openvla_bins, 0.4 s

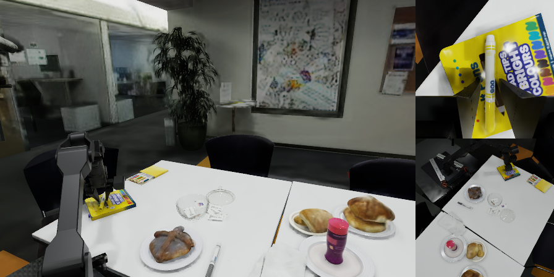R -426 244 1008, -5 85 52, 97 -9 24, 27. Camera 538, -2 -96 -28

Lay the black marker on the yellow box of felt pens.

129 108 120 128 128 128 83
